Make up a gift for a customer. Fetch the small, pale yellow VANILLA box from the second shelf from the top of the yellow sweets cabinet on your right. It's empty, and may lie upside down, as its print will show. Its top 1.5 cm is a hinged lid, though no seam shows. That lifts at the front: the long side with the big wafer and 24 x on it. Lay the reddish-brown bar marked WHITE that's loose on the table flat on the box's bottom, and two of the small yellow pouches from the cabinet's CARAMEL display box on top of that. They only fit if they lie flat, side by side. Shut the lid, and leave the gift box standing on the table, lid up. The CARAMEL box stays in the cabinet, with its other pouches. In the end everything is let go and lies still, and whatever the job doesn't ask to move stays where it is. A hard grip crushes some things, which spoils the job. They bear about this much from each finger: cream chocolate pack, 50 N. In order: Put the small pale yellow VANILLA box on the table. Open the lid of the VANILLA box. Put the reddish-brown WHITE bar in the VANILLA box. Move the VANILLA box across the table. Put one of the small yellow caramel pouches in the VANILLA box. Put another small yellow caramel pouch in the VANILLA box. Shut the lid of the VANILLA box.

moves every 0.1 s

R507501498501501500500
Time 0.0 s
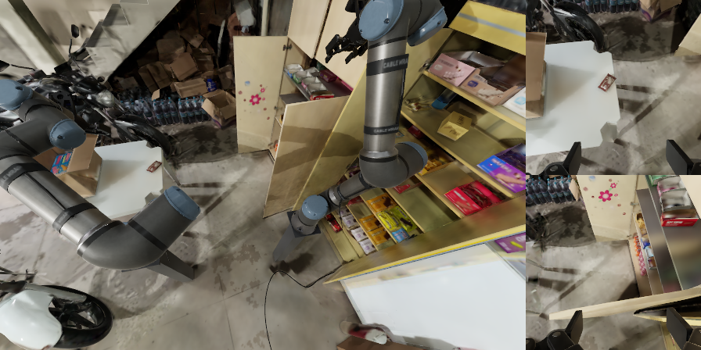C552 R579571451488587547597502522088 L341646398489588547597500523088

R524503493502503501500
R547508484505506502500
R570513472508510502500
R587520460511513502500
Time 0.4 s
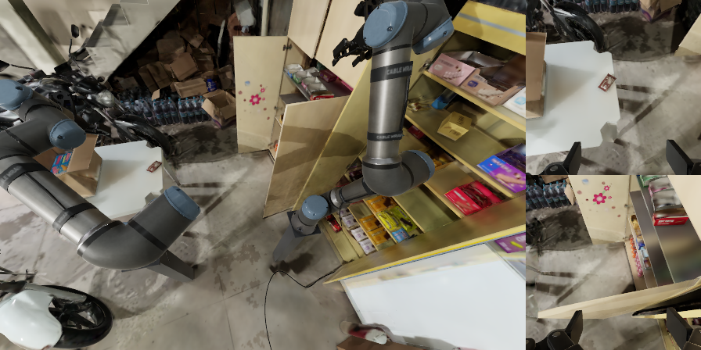C552 R589573448489586551598502518088 L341646398489588547597500523088

R594527449514514501500
R591531443514515500500
R579532444514514498500
R559527453511511498500
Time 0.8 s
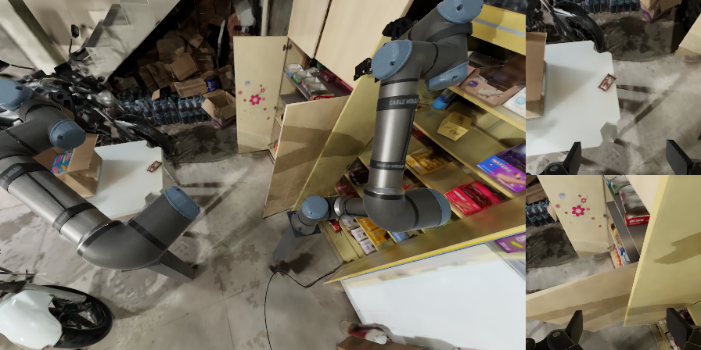C552 R611579435495579561600501506088 L341646398489588547597500523088

R538519467507507498500
R521511480504504499500
R511506489502502499500
R505503495
